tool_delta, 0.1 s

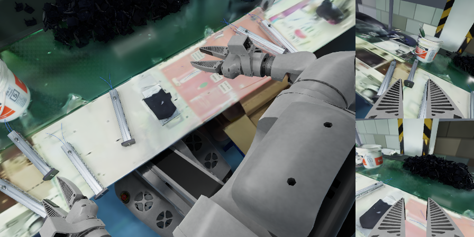R 77 660 490, -75 47 47, 51 -5 86, 56. L -347 665 37, -73 43 54, 48 -23 84, 63. Base. Camera 834, 0 93 36, 100 0 0

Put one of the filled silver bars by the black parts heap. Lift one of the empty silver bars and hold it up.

R481522491508494495501 L497487507502498502502 B500500500
